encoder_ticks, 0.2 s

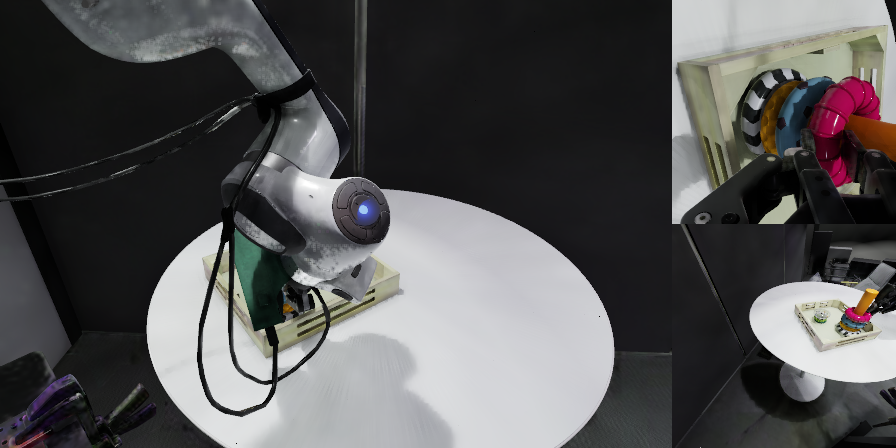R joints -31 24 17 -129 60 133 -46, 528 17 111, 18 69 -70, 22 66 71, 26. Camera 183 -475 548, 61 63 -49, 72 -70 -1
1701,2318,2244,576,2729,3559,1528,26

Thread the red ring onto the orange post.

1697,2345,2246,599,2730,3553,1501,0
